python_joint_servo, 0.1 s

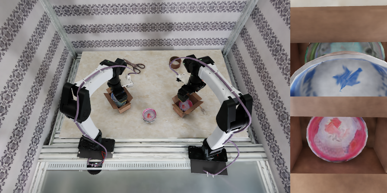R joints 21 97 87 -81 0 -22, 277 -193 161, -1 -1 -100, 69 -73 0, 92. L joints -16 95 74 -69 0 33, 276 213 112, -1 1 -100, -78 -63 0, 80. Camera -193 -7 925, 50 6 -87, 9 -100 -2
right.servo_j([0.373, 1.691, 1.521, -1.412, 0.001, -0.380])
right.gripper.move(0.092)
left.servo_j([-0.279, 1.662, 1.292, -1.209, 0.007, 0.575])
left.gripper.move(0.080)

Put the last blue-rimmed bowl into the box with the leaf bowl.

right.gripper.move(0.093)
left.servo_j([-0.279, 1.656, 1.216, -1.112, 0.007, 0.575])
left.gripper.move(0.067)
